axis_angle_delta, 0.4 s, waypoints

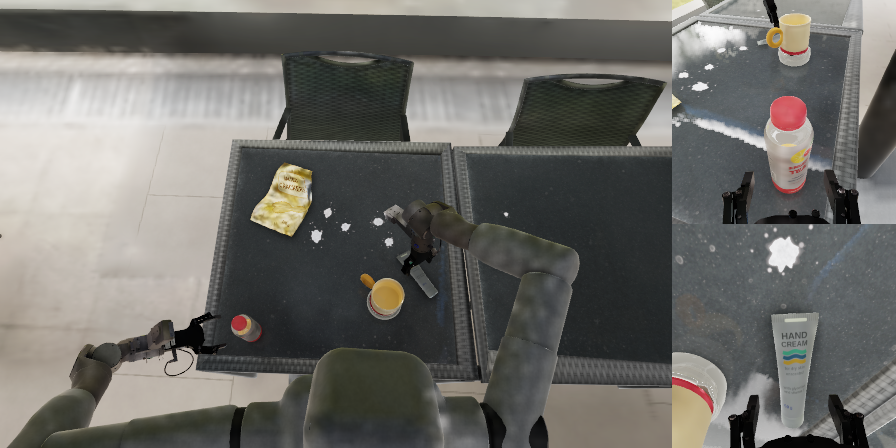R 407 -204 66, -18 -10 -98, 50 -87 0, 69. L 217 360 135, 24 -87 -43, -96 -27 0, 70. Camera 64 31 1231, 39 1 -92, -2 -100 -2

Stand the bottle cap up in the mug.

right position: -0.9 -0.6 1.1; rotation: -0.03 -0.02 1.00 23.9; gripper: 5.4
left position: 1.6 -6.1 -1.8; rotation: -0.35 -0.13 -0.93 0.1; gripper: 7.0
